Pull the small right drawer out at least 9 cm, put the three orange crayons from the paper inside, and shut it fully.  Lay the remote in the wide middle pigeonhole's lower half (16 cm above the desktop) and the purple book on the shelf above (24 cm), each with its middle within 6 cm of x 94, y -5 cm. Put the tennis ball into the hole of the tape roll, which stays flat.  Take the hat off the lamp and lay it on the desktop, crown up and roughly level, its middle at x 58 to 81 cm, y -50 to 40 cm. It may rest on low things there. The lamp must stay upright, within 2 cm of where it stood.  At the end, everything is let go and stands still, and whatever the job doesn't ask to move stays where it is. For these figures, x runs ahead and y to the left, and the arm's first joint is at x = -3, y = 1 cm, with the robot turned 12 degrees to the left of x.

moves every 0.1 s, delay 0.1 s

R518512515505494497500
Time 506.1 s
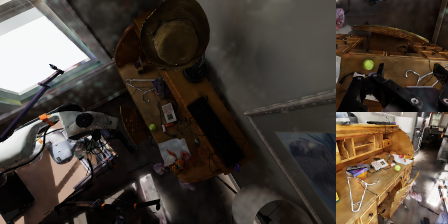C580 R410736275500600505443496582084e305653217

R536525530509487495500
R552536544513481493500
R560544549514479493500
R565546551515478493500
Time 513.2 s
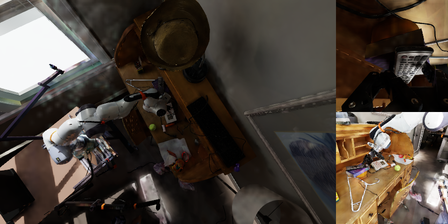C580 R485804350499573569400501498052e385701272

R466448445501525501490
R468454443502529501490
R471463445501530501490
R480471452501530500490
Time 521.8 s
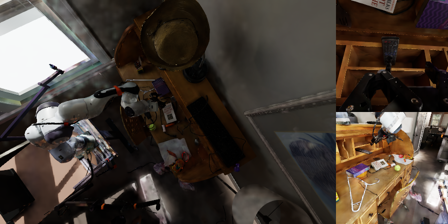C580 R493761325556572542440501580061e361669267

R487516531496491506500e505507506
R483520535495490508500e505507507
R480523537494489509500e505508507
R476526538493489509500e506509508
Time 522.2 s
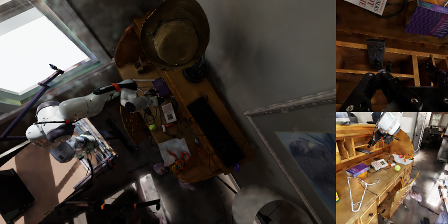C580 R487765335549576543431503573061e361671269

R473528538491489510500e506509509
R469531537489489510500e506510509
R466534535488489511500e506511510
R463536532486489511500e506511510
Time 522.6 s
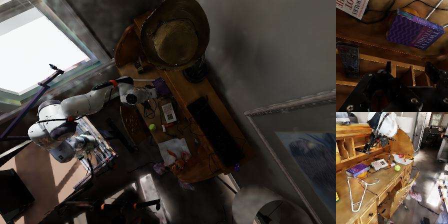C580 R477773347537583541422504562061e362673271

R462538527484489510500e506512510
R462539522482490509500e506512510
R461540517481491508500e506512511
R463540512479492506500e506513511
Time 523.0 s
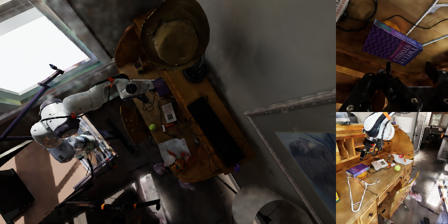C580 R462785357525592530413508548061e363675275

R465539507478493504500e506513511
R468538502477494502500e506513511
R472536497476495500500e506514511
R478533493476496497500e506514511
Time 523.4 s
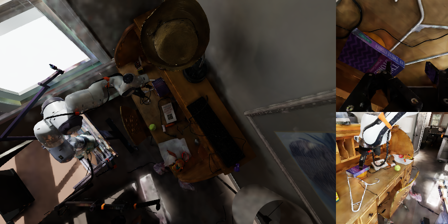C580 R452794360521597515408514538061e364678277

R484529490476497494500e505514511
R490525488477498491500e505514510
R495521487478498488500e505514510
R501516488480498485500e504514510
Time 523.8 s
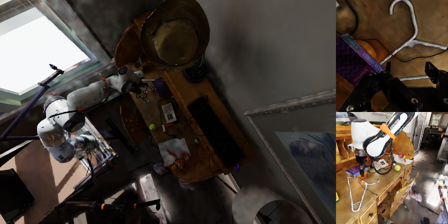C580 R445802359528596496408528526061e364681280

R506512489482499483500e504513510
R512507491484499481500e504514510
R516503493486500479500e504514509
R519499497488500478500e504514509
